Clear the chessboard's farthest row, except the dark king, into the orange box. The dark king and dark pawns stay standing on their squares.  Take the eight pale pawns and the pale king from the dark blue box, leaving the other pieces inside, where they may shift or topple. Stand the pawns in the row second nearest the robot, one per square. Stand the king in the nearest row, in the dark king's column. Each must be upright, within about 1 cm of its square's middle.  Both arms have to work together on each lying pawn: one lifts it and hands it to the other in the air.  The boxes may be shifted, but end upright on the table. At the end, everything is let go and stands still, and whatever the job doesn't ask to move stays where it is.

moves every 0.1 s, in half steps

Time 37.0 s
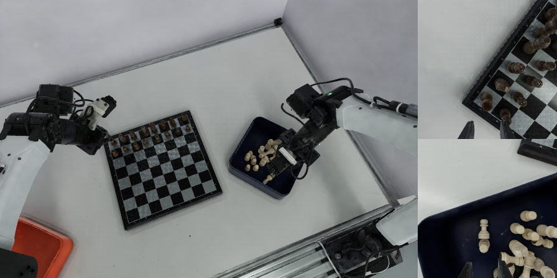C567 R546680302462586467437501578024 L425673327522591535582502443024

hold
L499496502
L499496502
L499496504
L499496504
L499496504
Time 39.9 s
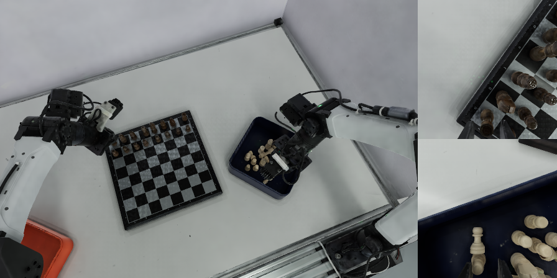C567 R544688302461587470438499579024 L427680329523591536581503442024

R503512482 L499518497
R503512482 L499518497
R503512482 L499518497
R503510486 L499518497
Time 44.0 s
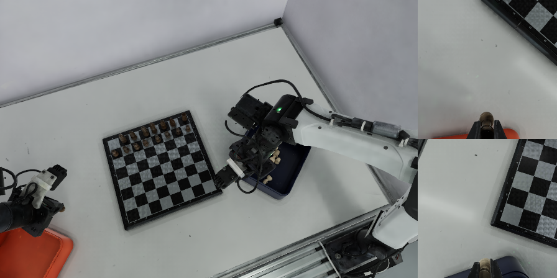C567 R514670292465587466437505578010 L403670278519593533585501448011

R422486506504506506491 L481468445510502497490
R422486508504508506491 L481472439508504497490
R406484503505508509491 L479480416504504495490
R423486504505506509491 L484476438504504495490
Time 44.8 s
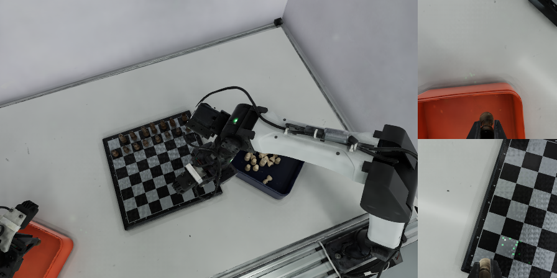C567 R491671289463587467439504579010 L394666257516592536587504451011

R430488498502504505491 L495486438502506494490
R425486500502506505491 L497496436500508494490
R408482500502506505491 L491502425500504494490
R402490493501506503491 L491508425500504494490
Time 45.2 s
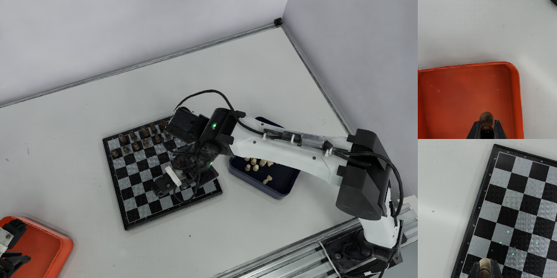C567 R479671288461587469440502580010 L391667248516592536588504452011

R406496488 L494516433502506494490
R428496491 L501518449502508494490
R439500495 L504536463502508494490
R450502495 L505544476504508495490
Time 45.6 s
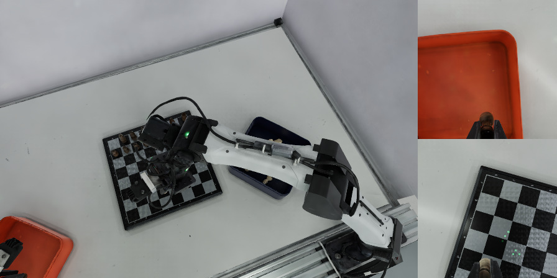C567 R467674286461587469440502580010 L390672239517592534587502452011

R459496501 L505538487506506496490
R468504500501504503491 L502532501508504497490
R479508498 L500528511510504497490
R477504504502504505491 L500530511510502497490
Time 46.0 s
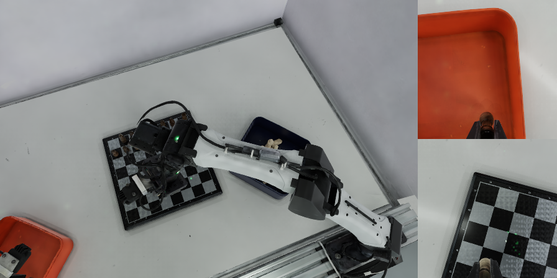C567 R463677285463587469441504581010 L390679237517593534587502450011

R473502504503502508491 L503528510508502497490
R472496506504502510491 L500516511508502497490
R471494508504500510491 L499512513508502497490
R473492509504500510491 L500512511508502497490
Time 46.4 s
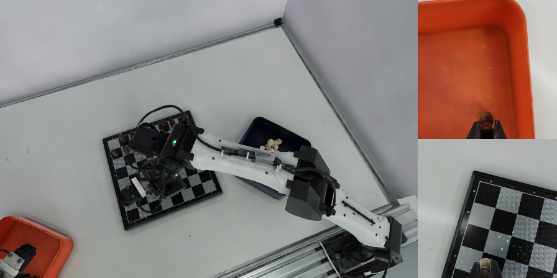C567 R462679284463588469442505581010 L390683238517592534587502450011

R477498510504500510491 L503514508506502496490
R481502510503500508491 L504514506506502496490
R481502510503500508491 L504512506506502496490
R484504507502500505491 L504508506506502496490
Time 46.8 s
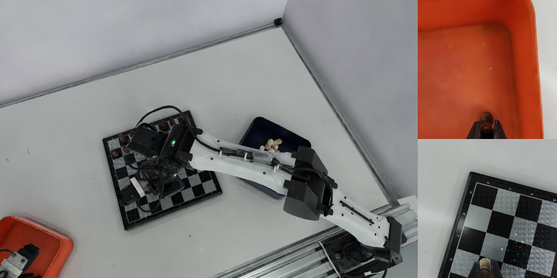C567 R461680284463587469442504581010 L390685238517592535587503450011

R484502507502500505491 L504502506506502496490
R484494507503500508491 L504500506504502495490
R484486509504500510491 L505500504504502495490
R484482509504500510491 L505500504504502495490
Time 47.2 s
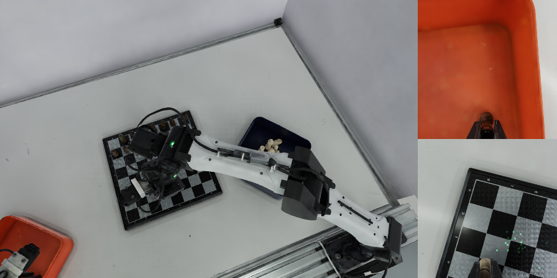C567 R461682285463588468442505581010 L389686238517592535587503450011

R484482507503500508491 L505500504504502495490
R489484506503500508491 L504500501504502495490
R490484504502500505491 L504500501
R491486505 L504500500
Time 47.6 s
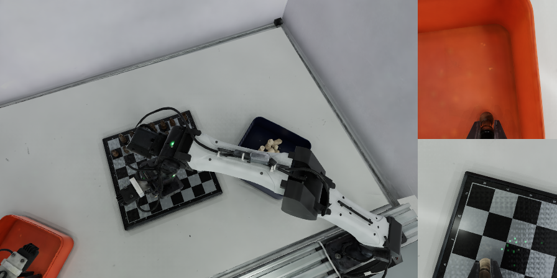C567 R460682285461587469442503581010 L390686238518591537586503450011

R494488504 L504500500
R499494502
R507506499
R507510499
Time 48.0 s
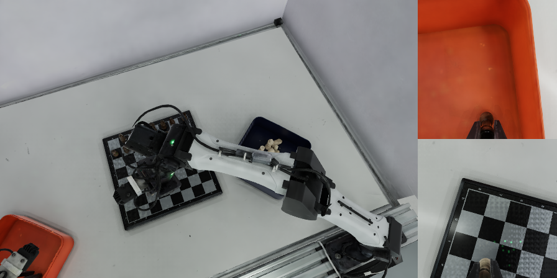C567 R458679286459586470442500581010 L390686239519591537586503449011

R507510499
R507508499
R504508500
R503508499
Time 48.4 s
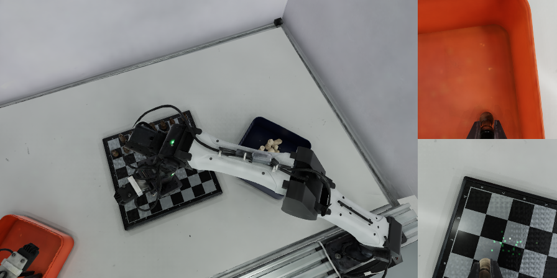C567 R459679285460587470442502581010 L390686239519591537586503449011

R502506501
R500506500
R500506500
hold
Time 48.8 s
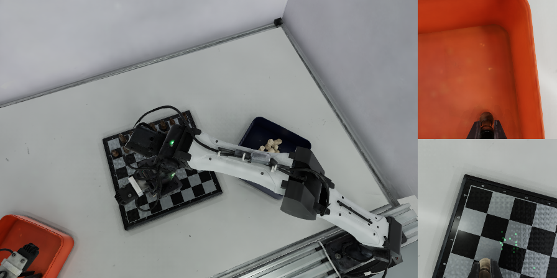C567 R459681285461587469442502581010 L390686239519591537586503449011

hold
R499496502
R499496502
R499496502
R499496502
R496500500500502504491
R491502501
R487508499
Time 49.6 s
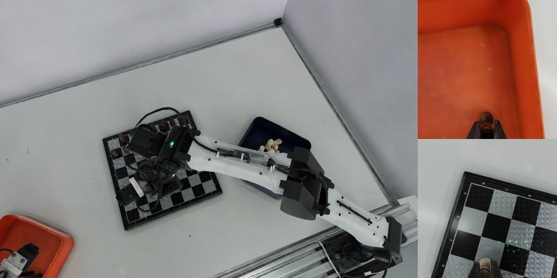C567 R460682285462587469442503581010 L390686239519591537586503449011

R483502500501500507491
R483504500501500507491
R484510498
R488518497
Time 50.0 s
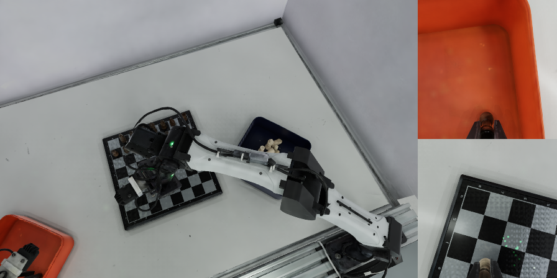C567 R458682286460586470442501581010 L390686239519591537586503449011

R491520496
R493524495499500497491
R496520494
R493516495
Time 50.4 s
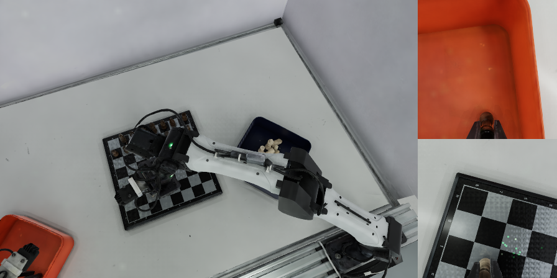C567 R458685286460587470442501581010 L390686239519591537586503449011

R496506494
R496498494
R496496494
R496496494
R496496494
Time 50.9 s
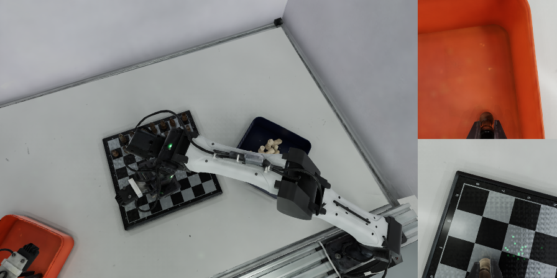C567 R458685285461587470442502581010 L390686239519591537586503449011

R497496497
hold
hold
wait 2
R499500502500500500518 L500500500500500500518
